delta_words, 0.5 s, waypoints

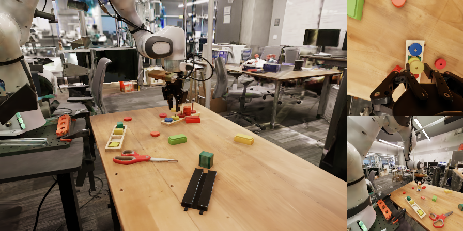R 3 324 1007, 0 100 -1, -73 1 69, 36. Camera 389, 0 34 94, 100 0 0

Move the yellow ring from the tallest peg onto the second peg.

R left 7 down 12 near 4 tipaway 1 ccw 1 close 12
